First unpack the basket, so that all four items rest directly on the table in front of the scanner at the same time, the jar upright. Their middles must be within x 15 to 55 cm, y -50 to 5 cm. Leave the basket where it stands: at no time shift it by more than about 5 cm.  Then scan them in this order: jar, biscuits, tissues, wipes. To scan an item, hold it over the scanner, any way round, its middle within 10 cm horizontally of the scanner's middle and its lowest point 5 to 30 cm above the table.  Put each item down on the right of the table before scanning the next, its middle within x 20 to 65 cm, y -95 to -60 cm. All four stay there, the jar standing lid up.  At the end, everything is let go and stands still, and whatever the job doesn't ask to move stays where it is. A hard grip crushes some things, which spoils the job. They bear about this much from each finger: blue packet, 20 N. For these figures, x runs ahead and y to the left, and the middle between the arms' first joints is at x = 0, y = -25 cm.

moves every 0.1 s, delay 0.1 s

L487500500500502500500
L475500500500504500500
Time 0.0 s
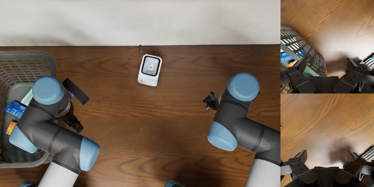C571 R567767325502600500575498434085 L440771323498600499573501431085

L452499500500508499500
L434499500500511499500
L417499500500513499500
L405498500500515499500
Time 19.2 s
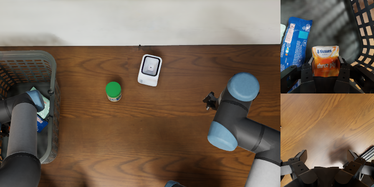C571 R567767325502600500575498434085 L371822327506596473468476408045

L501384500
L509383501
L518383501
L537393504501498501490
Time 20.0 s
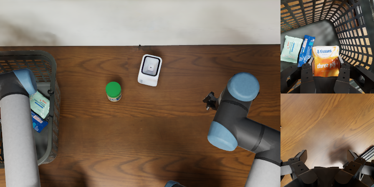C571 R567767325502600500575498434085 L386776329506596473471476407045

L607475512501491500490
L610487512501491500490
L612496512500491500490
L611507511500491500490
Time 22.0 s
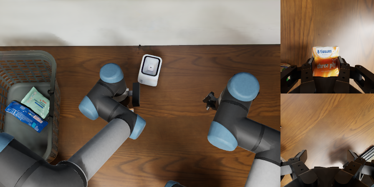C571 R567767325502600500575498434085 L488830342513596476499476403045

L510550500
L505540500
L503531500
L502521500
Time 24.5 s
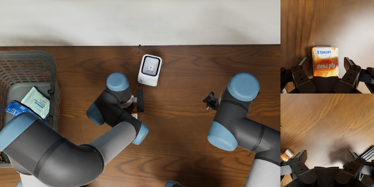C571 R567767325502600500575498434085 L490844342513596477499477403074

L492433501500500500511
L476421501500503499511
L460415501501506498511
L443415500502508497500
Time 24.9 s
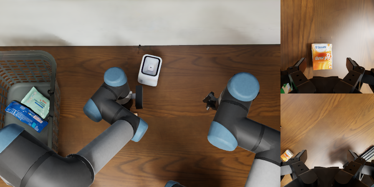C571 R567767325502600500575498434085 L487829342513596477498477403085

L432417500502510496500
L424420499503510496500
L421421499503511496500
L419422499503511496500
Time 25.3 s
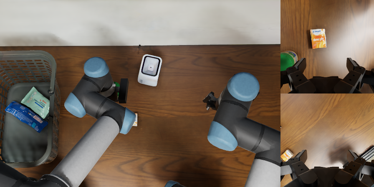C571 R567767325502600500575498434085 L471809342515596477490479403085

L418423499503511496500
L415426499503511496500
L412429498503511496500
L408436498503512496500
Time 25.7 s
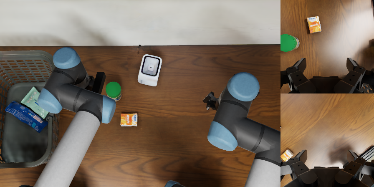C571 R567767325502600500575498434085 L451792342516596478480481404085

L404442498503512496500
L399452498503514495500
L396460498503515495500
L393471498503516495500
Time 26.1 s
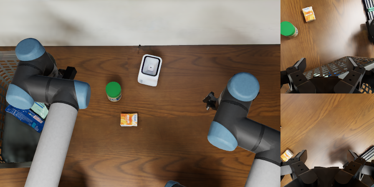C571 R567767325502600500575498434085 L428778342517596479469485406085

L391481498504516495500
L391497497504517494500
L391510497504518494500
L400533497503516494500
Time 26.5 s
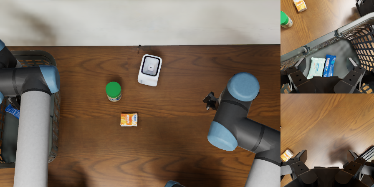C571 R567767325502600500575498434085 L402775342518596480456490411085

L409552497503514495500
L429573498502510497500
L446588499501506498500
L465600498501503499500
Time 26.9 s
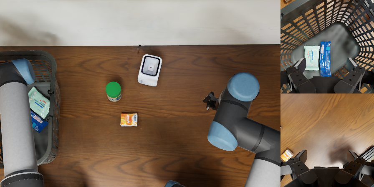C571 R567767325502600500575498434085 L382787342520596480446494416085

L480607498
L489606498
L495603498
L498588498
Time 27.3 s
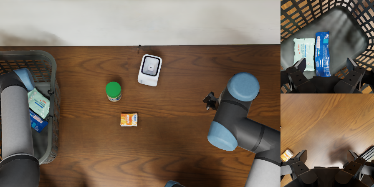C571 R567767325502600500575498434085 L377812342520596480445494417085

L499575498
L500552498
L500534498
L500519498
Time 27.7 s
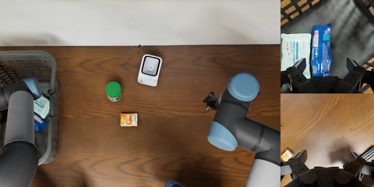C571 R567767325502600500575498434085 L377828342520596481445494417085

L500511498
L500506498
L500504499
L500503499
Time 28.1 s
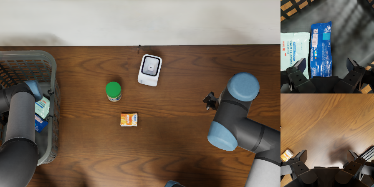C571 R567767325502600500575498434085 L377830342520596480445494417085

hold
hold
hold
hold
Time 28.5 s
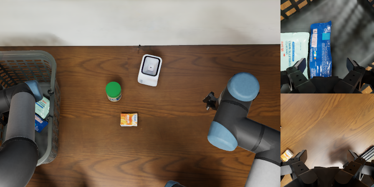C571 R567767325502600500575498434085 L377831342520596480445494417085

hold
L501502499499500499500
L503505499
L503509499
L502512499
L502517500
L501522500
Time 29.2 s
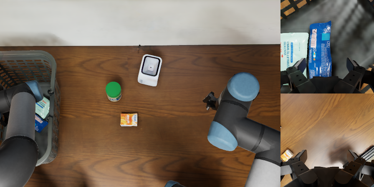C571 R567767325502600500575498434085 L377833341521596479445494417085

L501522500
L501521500
L501517500
L501514500
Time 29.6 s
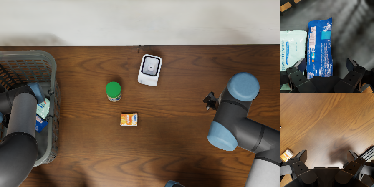C571 R567767325502600500575498434085 L377838341521596479445494417085

L502510501
L502507502500501499500
L503504504501501499500
L504503505
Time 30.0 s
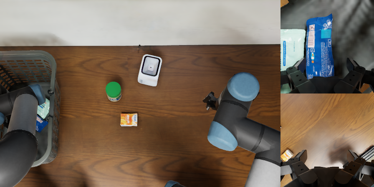C571 R567767325502600500575498434085 L377841341521596479445494417085

L505502507502500498500
L506501508502500498500
L505501508502500498500
L505500507
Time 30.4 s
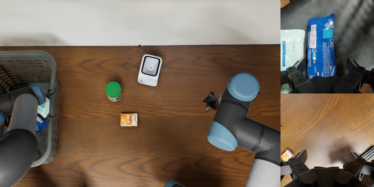C571 R567767325502600500575498434085 L378841342522595480445495417085

L504500506
L503500505
L502499504
L501499504
